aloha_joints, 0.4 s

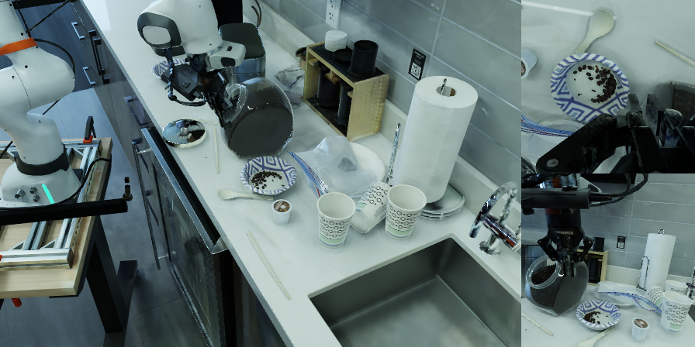R joints -55 -25 50 -142 27 135 -55, 488 -38 185, 19 -2 -98, -50 86 -11, 15. Camera 506 -1091 921, 5 76 -65, 100 -6 0
[-0.966, -0.429, 0.869, -2.480, 0.466, 2.357, -0.961, 0.17]

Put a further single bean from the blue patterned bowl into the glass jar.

[-1.171, 0.121, 1.088, -2.208, -0.123, 2.358, -0.579, 0.16]
